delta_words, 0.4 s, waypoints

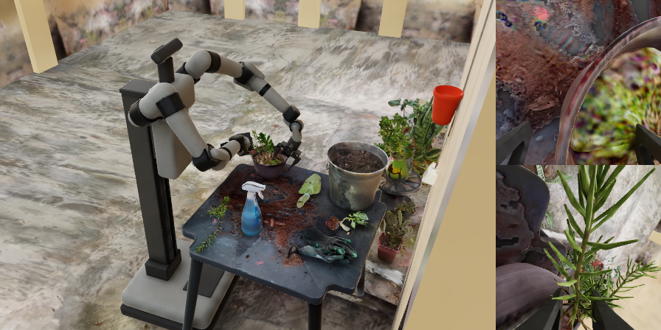R 2 1166 1842, 20 69 70, -13 -69 71, 23. L 157 1219 1791, -46 87 -17, -84 -36 40, 81. Camera 1299, 0 56 83, 100 0 0

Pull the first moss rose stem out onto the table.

R down 3 away 6 tipaway 0 close 15 L left 3 down 8 away 3 tipaway 1 close 1
